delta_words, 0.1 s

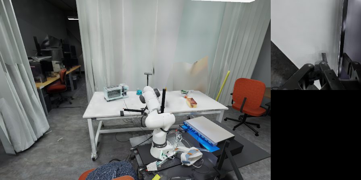R 301 903 1669, 12 97 22, 46 -25 86, 33. Camera 926, 0 34 94, 100 0 0

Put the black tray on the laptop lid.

R right 1 up 6 away 9 tipaway 2 ccw 1 tipright 1 close 1
